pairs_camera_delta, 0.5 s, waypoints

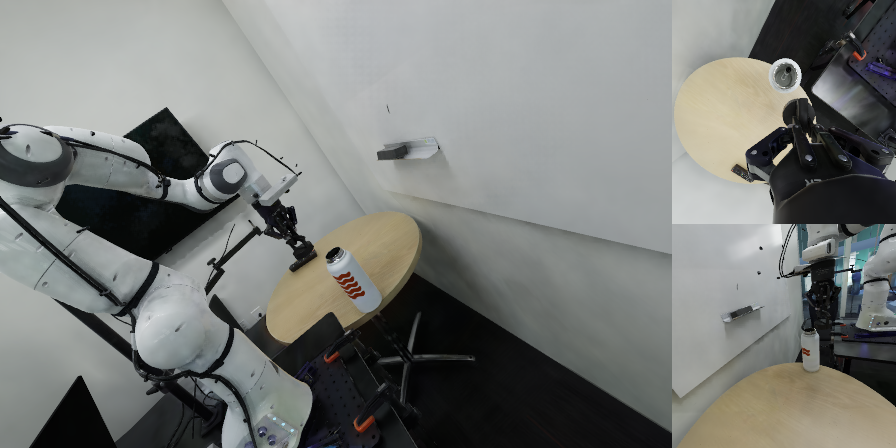R -128 47 1012, 55 77 32, -49 61 -62, 17. Camera 654, -54 -76 -36

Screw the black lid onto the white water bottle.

position x=+48 y=-10 z=-21 rotation rx=-9.6 ry=-17.3 rz=-7.0 grip=-17
